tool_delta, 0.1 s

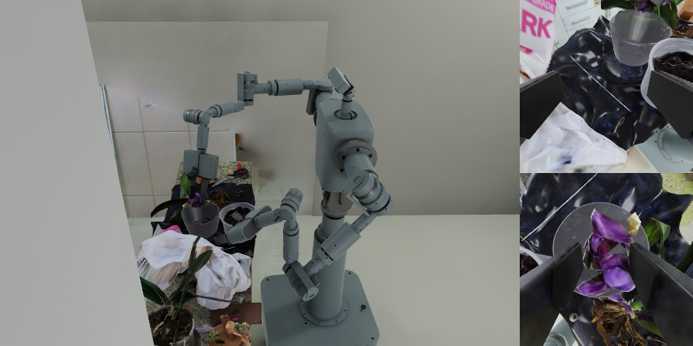R -240 1077 1406, -11 91 -40, -80 16 58, 47. L -114 1073 1202, -63 64 43, 56 -1 83, 88. Camera 1219, 0 56 83, 100 0 0

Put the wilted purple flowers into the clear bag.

R508471520500499499455 L500500500500500500499
